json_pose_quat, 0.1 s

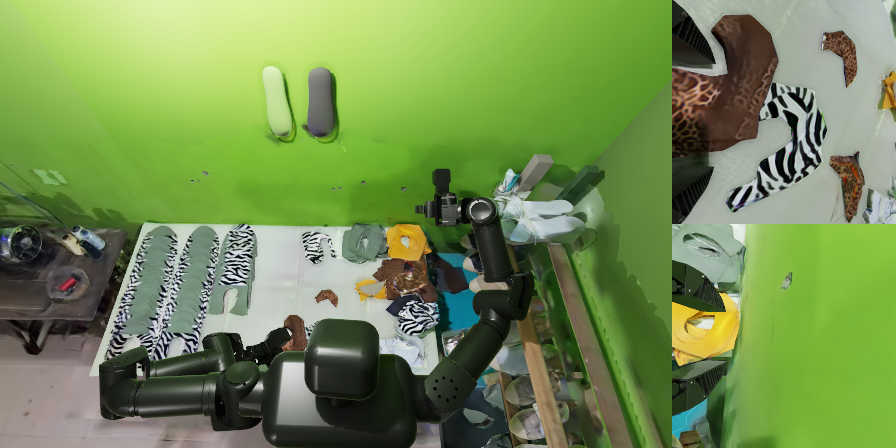R 624 -297 279, 56 5 -83, 9 -100 0, 52. L 195 162 -5, 33 -53 -78, -84 -54 1, 94. Camera -91 15 1328, 52 1 -85, 3 -100 1
{"right": {"position": [0.624, -0.297, 0.279], "rotation": [0.013, -0.954, -0.042, -0.295], "gripper": 0.052}, "left": {"position": [0.195, 0.162, -0.005], "rotation": [0.161, 0.829, -0.452, 0.287], "gripper": 0.094}}

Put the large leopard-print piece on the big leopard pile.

{"right": {"gripper": 0.053}}
